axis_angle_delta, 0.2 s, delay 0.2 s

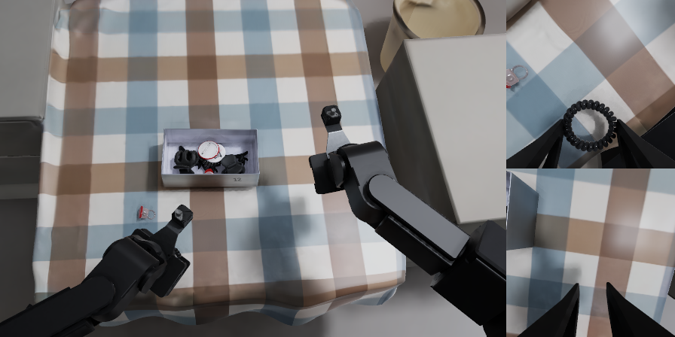R 551 -197 107, 30 5 -95, 17 -98 0, 28. L 422 101 50, 24 -21 -95, -65 -76 0, 53. Camera 224 24 916, 39 -10 -92, -8 -99 7

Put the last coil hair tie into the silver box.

right position: 0.0 0.0 0.0; gripper: 2.9
left position: 0.3 0.1 1.2; rotation: -0.59 -0.79 -0.18 1.5; gripper: 1.2
